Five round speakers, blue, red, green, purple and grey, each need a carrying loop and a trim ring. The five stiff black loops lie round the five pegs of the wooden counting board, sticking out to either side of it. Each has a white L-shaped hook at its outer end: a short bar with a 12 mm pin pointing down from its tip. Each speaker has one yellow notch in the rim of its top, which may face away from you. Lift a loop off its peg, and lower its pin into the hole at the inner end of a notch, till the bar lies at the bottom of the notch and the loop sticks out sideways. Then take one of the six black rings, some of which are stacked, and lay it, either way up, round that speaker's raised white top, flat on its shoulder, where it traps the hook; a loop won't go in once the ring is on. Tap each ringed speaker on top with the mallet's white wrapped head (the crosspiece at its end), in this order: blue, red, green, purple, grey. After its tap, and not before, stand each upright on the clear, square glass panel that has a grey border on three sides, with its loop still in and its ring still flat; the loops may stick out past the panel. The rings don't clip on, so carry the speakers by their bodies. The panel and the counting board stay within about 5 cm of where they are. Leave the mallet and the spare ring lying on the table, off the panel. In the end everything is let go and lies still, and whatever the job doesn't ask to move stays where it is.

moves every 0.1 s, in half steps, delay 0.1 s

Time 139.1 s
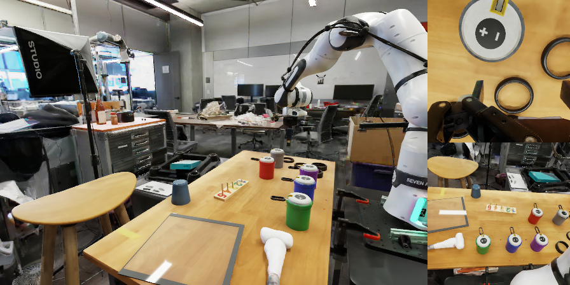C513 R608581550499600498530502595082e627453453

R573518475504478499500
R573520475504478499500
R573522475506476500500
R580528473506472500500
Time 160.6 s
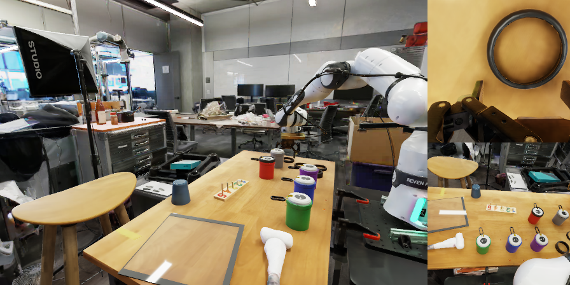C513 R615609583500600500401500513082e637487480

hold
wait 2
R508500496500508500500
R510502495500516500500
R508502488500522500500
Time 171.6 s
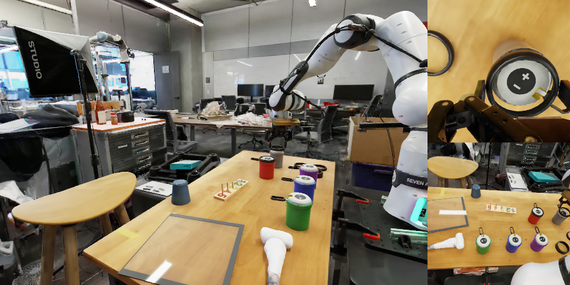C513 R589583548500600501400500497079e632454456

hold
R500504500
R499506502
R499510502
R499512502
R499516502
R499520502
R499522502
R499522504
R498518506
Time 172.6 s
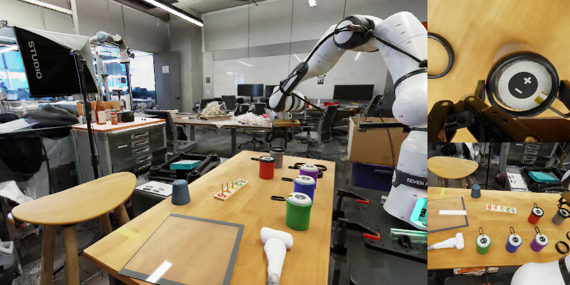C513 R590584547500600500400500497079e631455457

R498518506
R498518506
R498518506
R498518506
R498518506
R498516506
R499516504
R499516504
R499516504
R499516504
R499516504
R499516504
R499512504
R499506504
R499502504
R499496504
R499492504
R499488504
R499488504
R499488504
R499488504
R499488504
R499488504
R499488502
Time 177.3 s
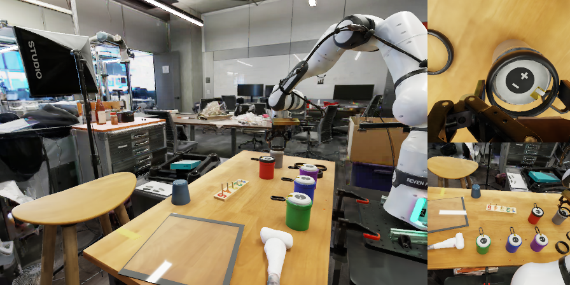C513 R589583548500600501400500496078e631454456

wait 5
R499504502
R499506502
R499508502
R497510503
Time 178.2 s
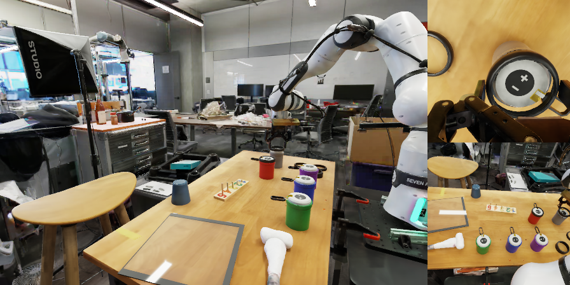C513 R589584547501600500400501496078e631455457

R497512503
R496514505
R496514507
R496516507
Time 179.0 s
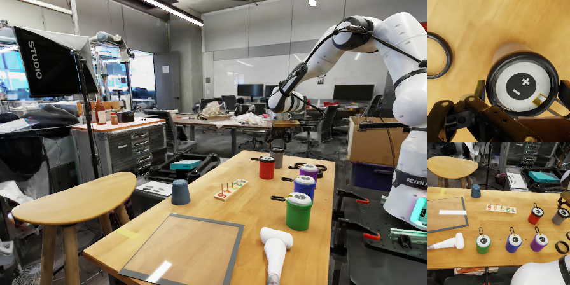C513 R589586547501600500400501496078e631455457

R496510505
R496508505
R497506503
R499502504
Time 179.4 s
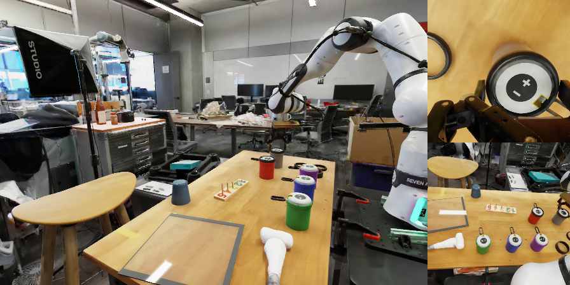C513 R589586547500600500400500496078e631456458

R499502504
R499502504
R499502504
hold
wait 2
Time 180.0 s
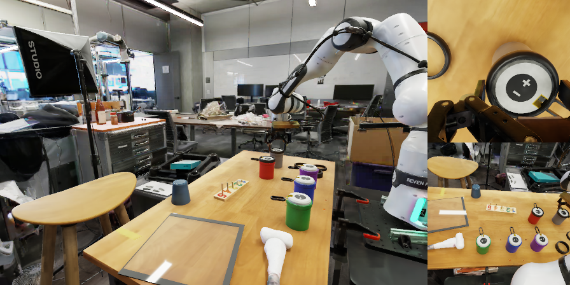C513 R589587548500600500400500497078e631456458

R499500502500500500514
hold
hold
hold
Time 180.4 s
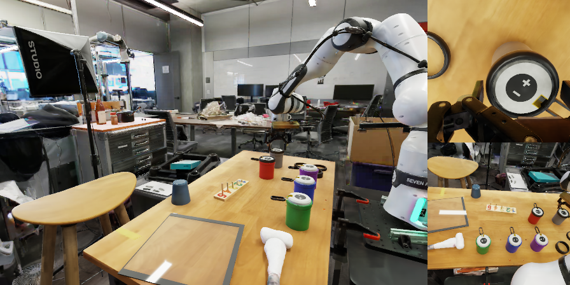C513 R589587548500600501400500497082e631456458

R500496500
R499492502
R499490502
R500492500
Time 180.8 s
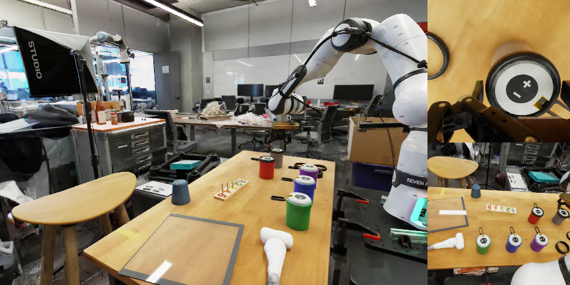C513 R589587548500600501400500497082e630456458

R501494496
R502496494
R502490494
R502482494
R506472494
R510462495
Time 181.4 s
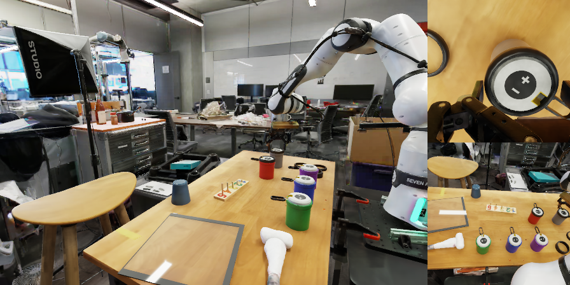C513 R588586549500600501400500497082e631456458

R528456496496488499500
R547454498496476499500
R565464500498460499500
R580476500497452501500
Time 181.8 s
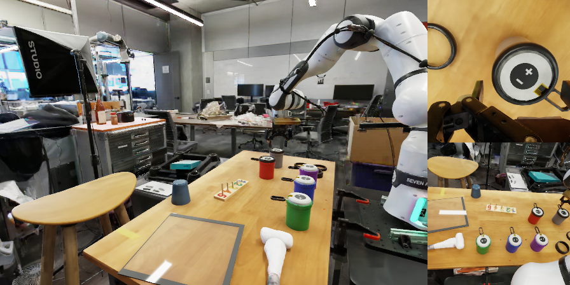C513 R592581550500600501401500489082e633454457

R585488496497446501500
R585496491496444501500
R580500487497442501500
R575500488498442499500
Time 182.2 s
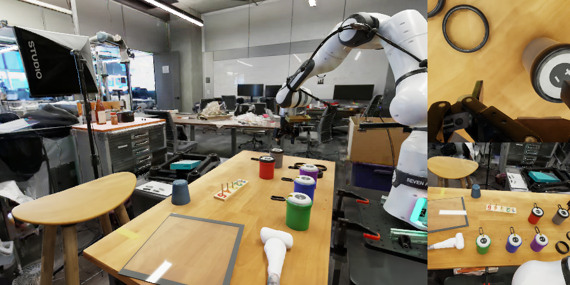C513 R606580553500600500408500462082e638452457

R569510488500440500500
R564520489500440500500
R547540490501440503500
R532556491501442503500
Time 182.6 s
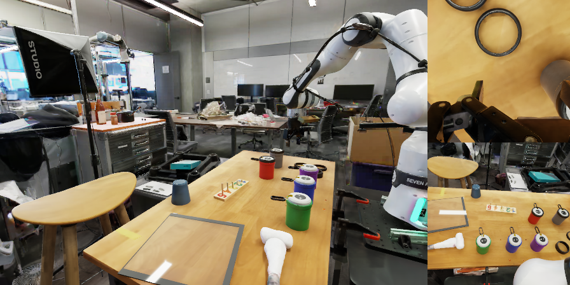C513 R616583553501600499421500438082e642453459

R514572494503446503500
R503584497503452503500
R497586497503466503500
R496582499501478503500
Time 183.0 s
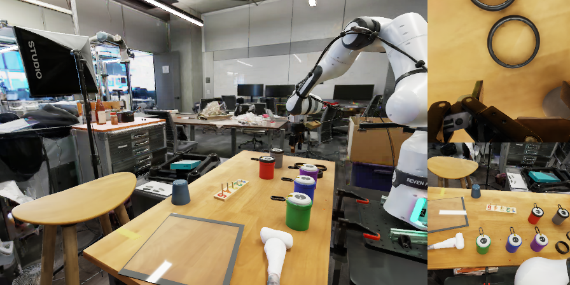C513 R618594552501600499435500424082e643456462

R496568501501486503500
R496556505503490503500
R495544509503492503500
R494536511503492503500
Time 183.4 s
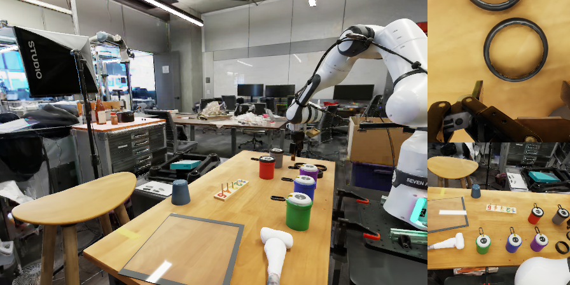C513 R617603550501600498436499423082e643460466

R496530511503492503500
R496526513503494503500
R496524511503494503500
R496522511503494503500
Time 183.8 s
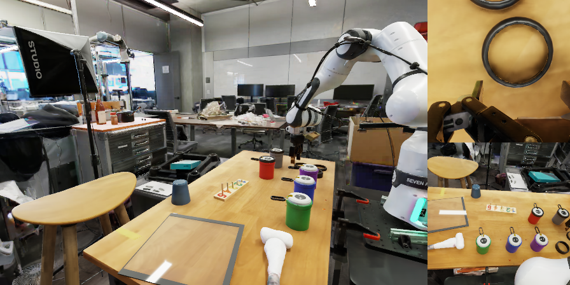C513 R617605550501600498437499423082e642462468

R496522511504494501500
R496522511504494501500
R496518511504494501500
R496514511503494503500
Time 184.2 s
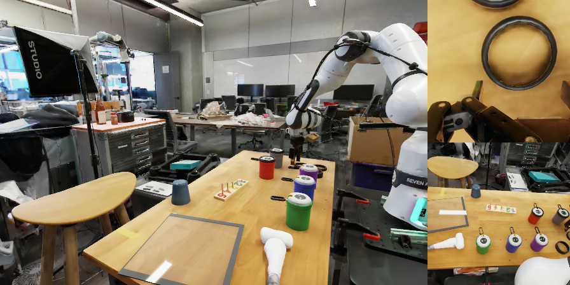C513 R617608551501600498437499422082e642464469

R497508510503496503500
R497506510503496503500
R497506510503496503500
R497506510503496503500
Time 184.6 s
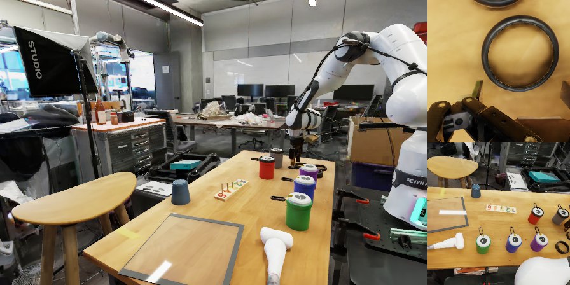C513 R617608551501600499437500422082e643464469

R498506508503496503500
R498504506
hold
hold
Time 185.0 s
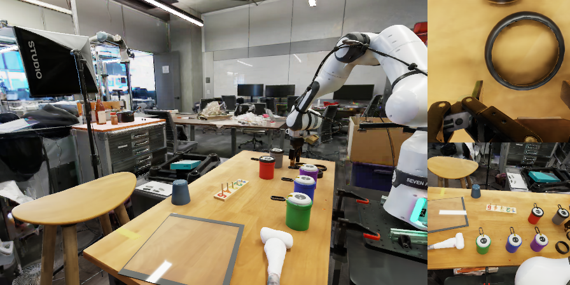C513 R617609552500600500438500421082e643465470

hold
hold
hold
hold
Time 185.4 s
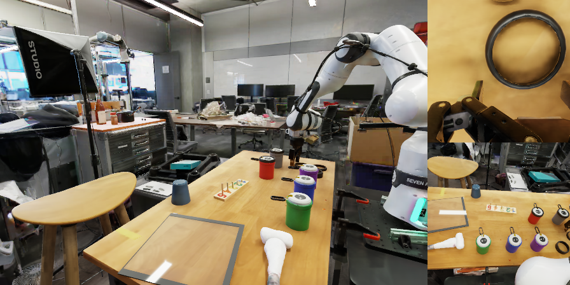C513 R617609552499600500438500421082e644465470

hold
R508502494
R514504490
R519504485
R523504480
R524502476
R523500474
R521498473
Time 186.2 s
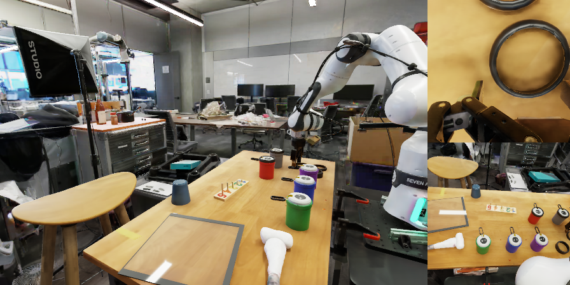C513 R620610551499600500438500421082e645465470

R522494471
R524492470
R527490467
R526490471
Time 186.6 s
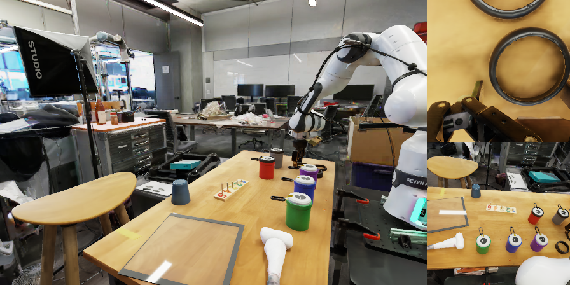C513 R621611550499600500438500421082e645464470

R525490468
R525490468
R522490471
R517490472
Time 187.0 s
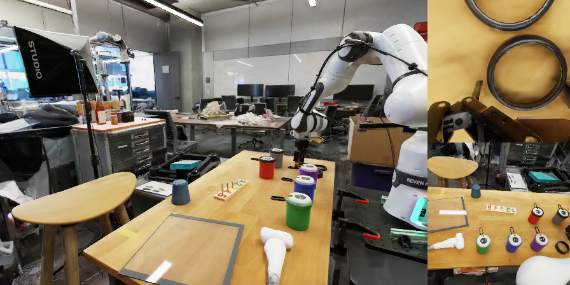C513 R623611549499600500438500421082e646464469

R514490475
R512490476
R511490478
R511490478
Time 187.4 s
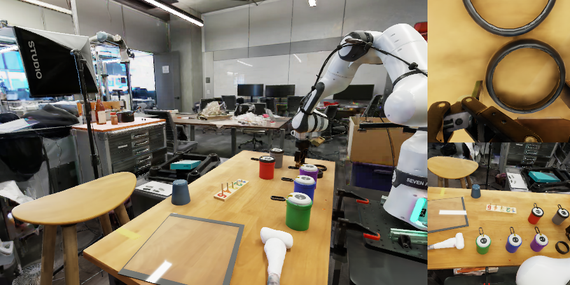C513 R624611548499600500438500421082e647463469

R510490482
R506490487
R504492495
R502494501
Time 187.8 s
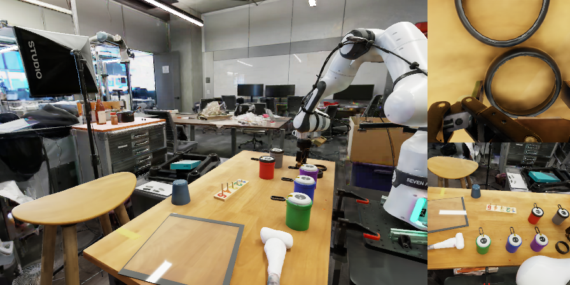C513 R625610545499600500438499421082e647462468

R501498504
R501500504
R501502504
R499502504
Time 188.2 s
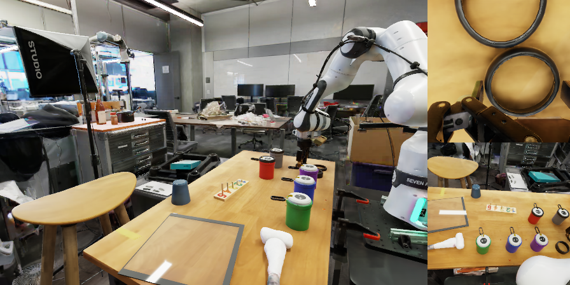C513 R625609545499600500438500421082e647461467

R499502504
R499502504
R499502504
R499502504
R499502504
R497502503501498498460
R497502503501498498460
R499504504501500498460
R499504502500500500460
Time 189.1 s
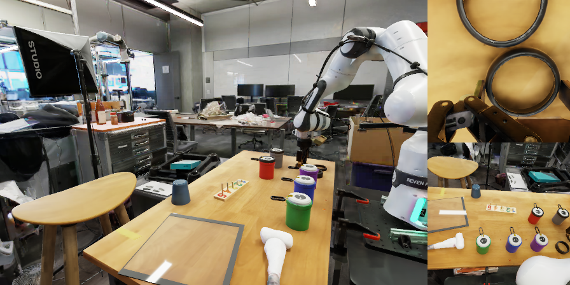C513 R625609545500600500439500421079e647461467

R499504502500500500460
R499504502
R499504502
R499504502
R499504502
R499490502
R499478502
R495450494
R492422485
R480402443
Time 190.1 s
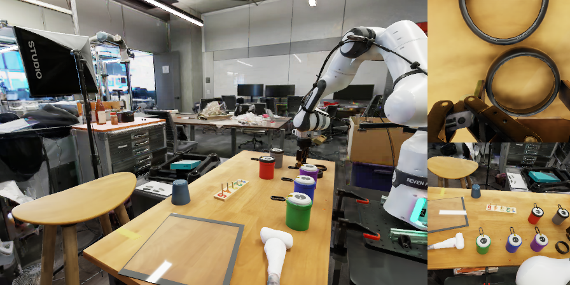C513 R625607547500600502439501421079e646459465

R467394399
R463404373494502500490
R466416363494504500490
R471426367494506500490
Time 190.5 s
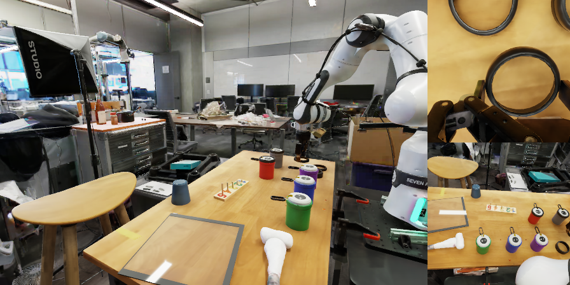C513 R618594536500600502441502419079e646450456

R482442391494506500490
R483444396496506501490
R481444395496506501490
R477442388496506501490
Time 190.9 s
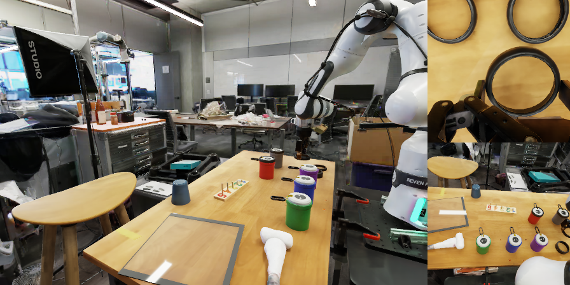C513 R615589527500600502441501420079e645444447

R480448404496506499490
R481446400496506499490
R481446395496506499490
R479444388496506499490
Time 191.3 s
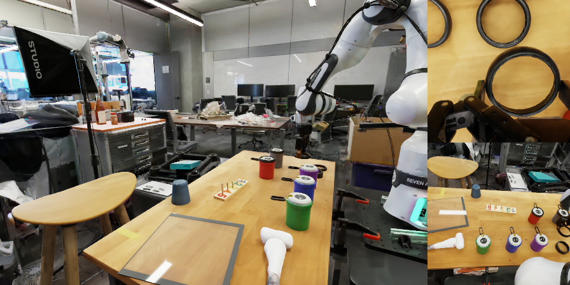C513 R611584516500600501441501420079e645439438

R485452403498506499490
R483458400
R483466394498506499490
R480470385496506499490
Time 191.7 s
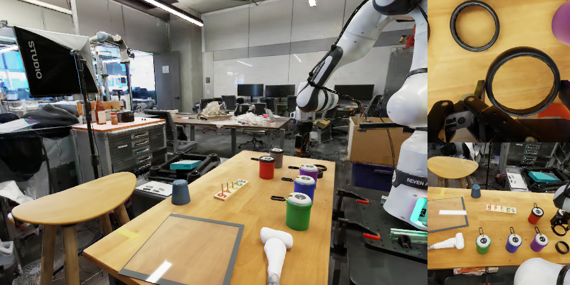C513 R606580506500600501440501420079e645435428

R487474402496506499490
R487478402
R486480397
R483484388
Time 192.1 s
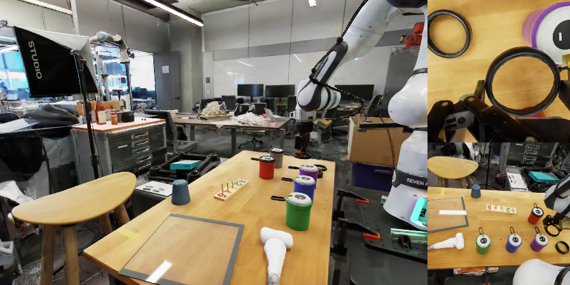C513 R602579494499600500440500420079e645433420

R488484404
R488484404
R488484404
R485486395
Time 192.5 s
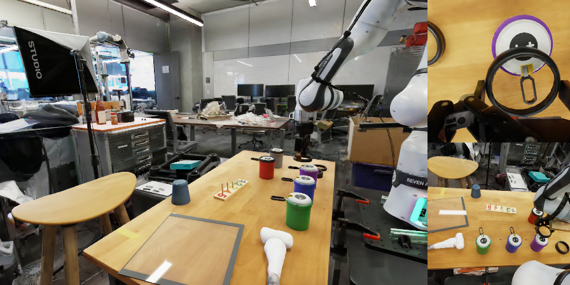C513 R597578482500600499440499420079e645432413

R490486411
R490486411
R491488409
R486488399
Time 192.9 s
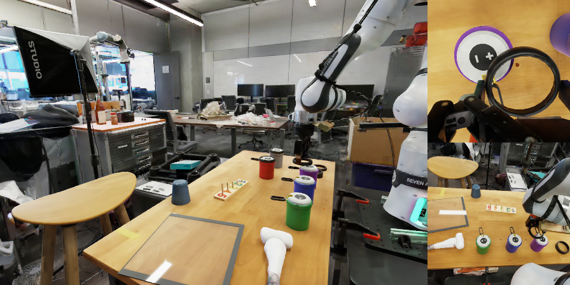C513 R593578471500600499440499420079e646432406

R494490420
R494488418
R496490419503506499490
R497492424503506499490
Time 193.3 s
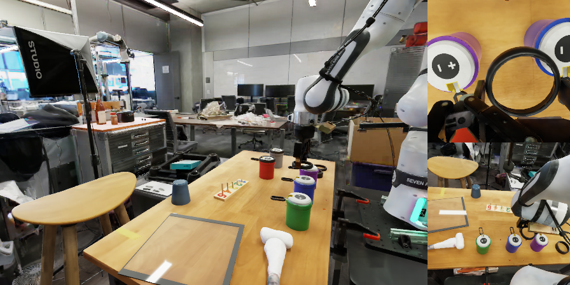C513 R588578458499600499441499420079e648432400

R500496427
R503500436503506499490
R505502445503506499490
R508500461502506501490
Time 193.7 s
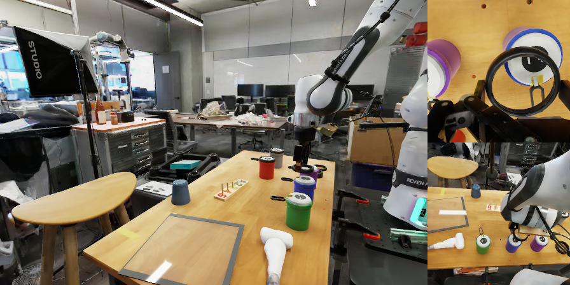C513 R586578450500600499441499419079e649432397

R511506472502506501490
R512510481502506501490
R512514483502506501490
R512514483502506501490
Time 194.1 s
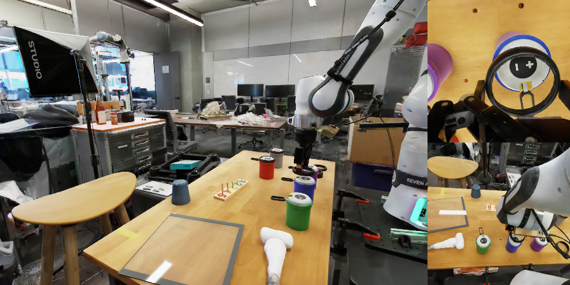C513 R585579448500600499441499419079e649432397

R509516484502506501490
R509518484500506500490
R511520487500506500490
R511522487
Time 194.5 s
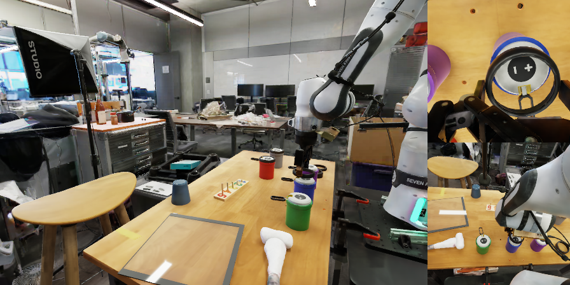C513 R585582447499600500441499420079e648432398

R511516487
R512512489
R511506491
R511502491
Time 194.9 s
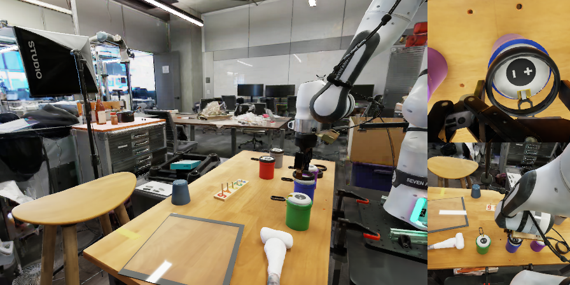C513 R585583446499600499441499420079e646432400

R511502491
R511502491
R511500493
R509498497
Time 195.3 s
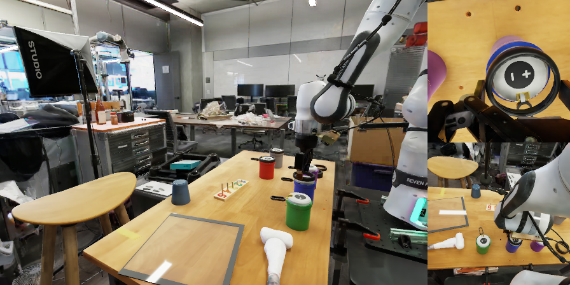C513 R585584445500600499439499420079e646432400

R508496502
R505494504
R505494506
R503496505
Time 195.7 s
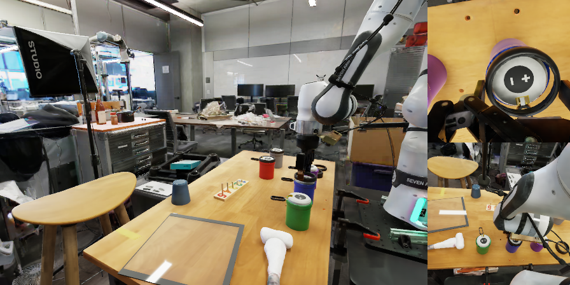C513 R586583445499600500439500421079e647432399

hold
hold
hold
hold
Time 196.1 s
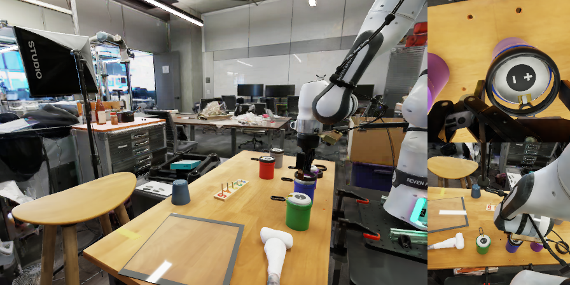C513 R586583446499600500439500421079e647432398

hold
R499504497
R499506497
R498510499
R500512500
R500516500
R498520499
R496522501
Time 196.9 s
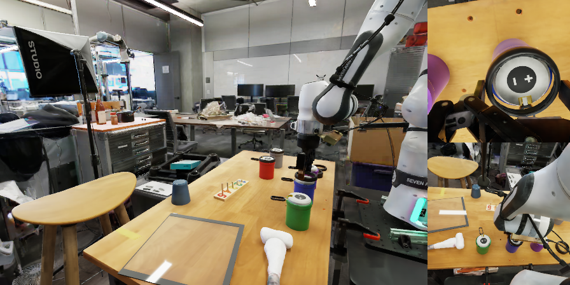C513 R587584445500600500438500421079e646432399

R496524501
R496520501
R496516501
R495512503
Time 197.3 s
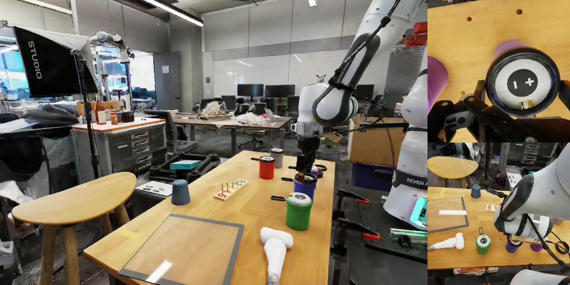C513 R587585445499600500438500421079e645432401

R496510501
R496510501
R496510501
R496508501
